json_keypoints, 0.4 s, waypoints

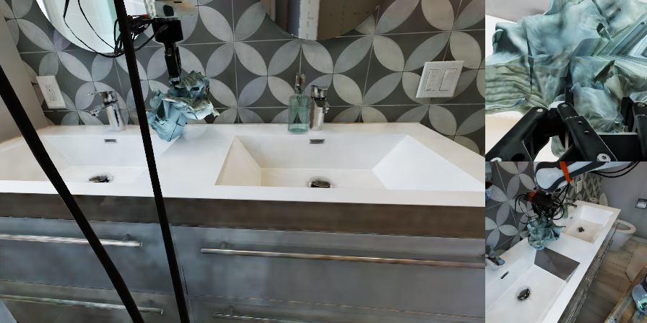R 621 196 183, 14 6 -99, 85 51 15, 45. Camera 14 -273 272, 82 37 -44, 39 -92 -4
{"arm": {"points": [604.6, 189.0, 301.9, 593.3, 179.7, 178.4, 648.7, 212.6, 188.0]}}

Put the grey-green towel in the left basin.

{"arm": {"points": [523.5, 276.5, 287.1, 520.7, 267.3, 166.7, 534.1, 291.0, 167.7]}}
